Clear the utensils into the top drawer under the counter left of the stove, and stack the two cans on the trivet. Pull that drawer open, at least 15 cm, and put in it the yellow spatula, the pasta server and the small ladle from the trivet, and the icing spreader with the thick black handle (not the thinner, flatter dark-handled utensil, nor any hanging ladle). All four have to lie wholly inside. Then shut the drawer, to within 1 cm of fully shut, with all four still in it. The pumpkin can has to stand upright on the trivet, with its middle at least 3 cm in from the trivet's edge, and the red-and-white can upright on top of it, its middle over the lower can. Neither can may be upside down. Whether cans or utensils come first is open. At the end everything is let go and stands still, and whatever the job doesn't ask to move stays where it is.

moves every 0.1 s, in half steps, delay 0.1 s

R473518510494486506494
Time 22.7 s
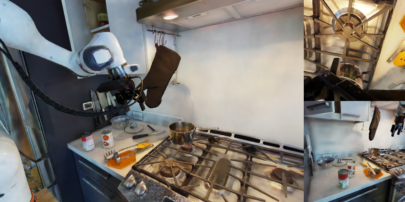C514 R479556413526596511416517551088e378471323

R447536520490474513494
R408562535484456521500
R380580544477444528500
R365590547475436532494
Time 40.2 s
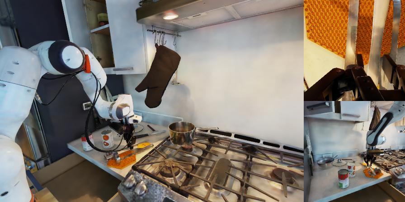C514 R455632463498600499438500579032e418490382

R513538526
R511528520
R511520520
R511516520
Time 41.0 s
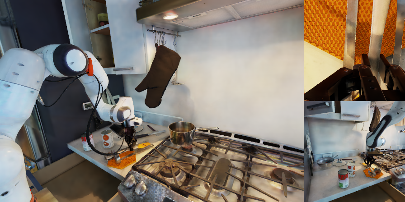C514 R456636464498600500438499579017e419493384

R507516511499500497484
R505512507499500497484
R502508504498500499484
R500504500
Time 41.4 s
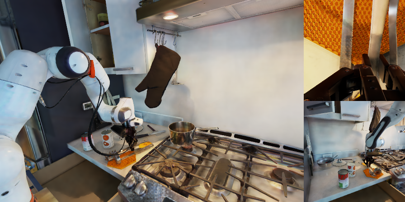C514 R457637466500600500438499578016e420494385

R498504496
R496504495
R496504495
R495484493
R494464490
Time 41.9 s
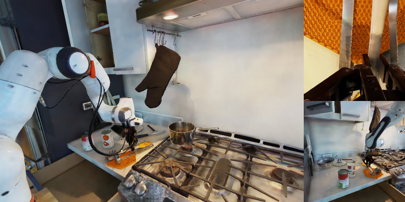C514 R457637466500600500438500578016e420495386

R487424483
R476384477
R463340465
R446312453
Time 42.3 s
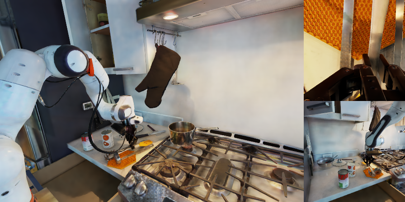C514 R458632466501600500438500578016e418492383

R437320445
R437342441
R449394448
R461438455
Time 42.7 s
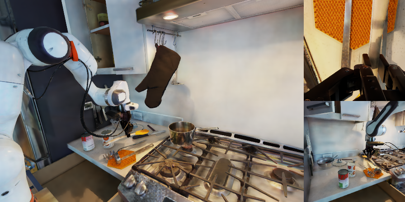C514 R453610464502600500438501578016e410482373

R470470464
R475484472
R478484478
R480480482
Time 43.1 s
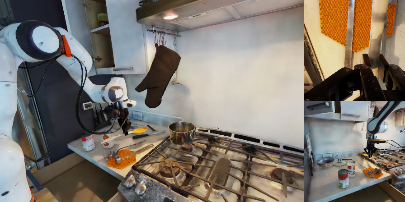C514 R451607461502600499438502578016e407479369

R483478486
R487480486
R494486490
R500494493
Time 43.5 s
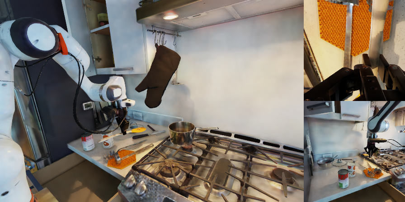C514 R449604460500600500439500579016e406477367

hold
R503506502
R501506505
R500504507
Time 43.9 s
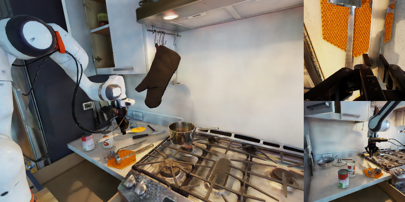C514 R449603458500600500438500578016e405477366

R500504507
R501504505
R503504506
R503504506
R503504506
R503504506
R503502506
R503500506
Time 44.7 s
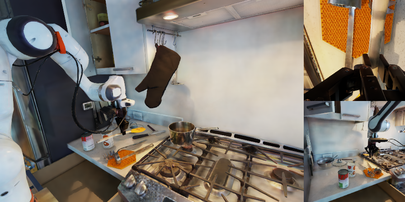C514 R448604458499600499438500578016e405477366

R503500506
R502500504
hold
hold
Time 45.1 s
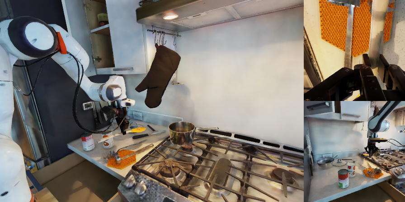C514 R449604459499600500438500578016e405477366

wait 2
R476492486502488501490
R450484471502474501490
R407476449502452504490
R372466429504436505490
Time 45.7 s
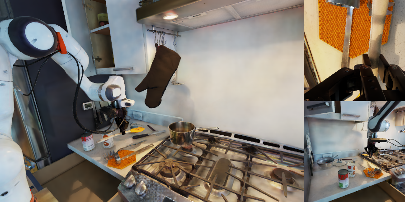C514 R446604459498600500433499574016e404477365

R346462419507426504490
R335464414508422502490
R331474421508420502490
R332486431509418501490
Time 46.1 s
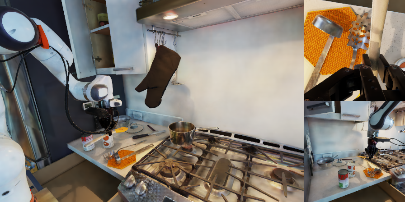C514 R425601452493600500411494545016e396472357

R335500447509418501490
R337510459511418502490
R338516469510418503490
R341520476510420503490
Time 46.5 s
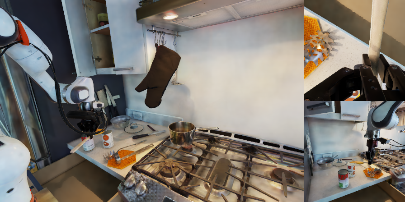C514 R398601447491600499401491505016e387470350

R345526480510420503490
R346532483509420505490
R351550486509418505490
R356568489508418507490
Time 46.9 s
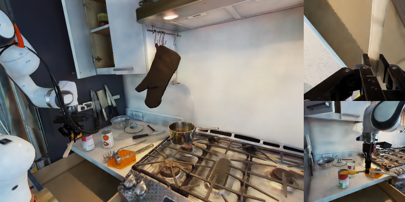C514 R373605445488599498407488465016e384471350

R369598492506432506490
R378620495504446505490
R400646498502464504490
R416666502502478501490
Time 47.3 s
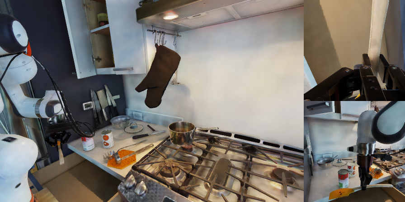C514 R353617443487599497424488437016e384474361

R439682506500490500490
R455692506
R470700508
R478702510
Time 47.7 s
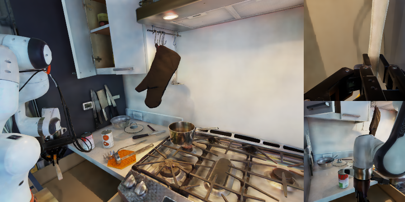C514 R344641442486599496428487431016e384485383

R480694511
R481686512
R484658512
R488632514
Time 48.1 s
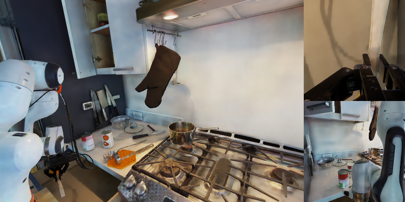C514 R341668441486599495428486432016e379504402

R492600514
R495576513
R498546512
R499524509
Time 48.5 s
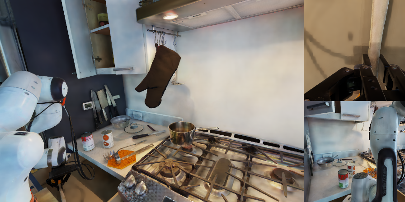C514 R340684442486599494428486432016e376518409

R500508507
R500500504
hold
hold
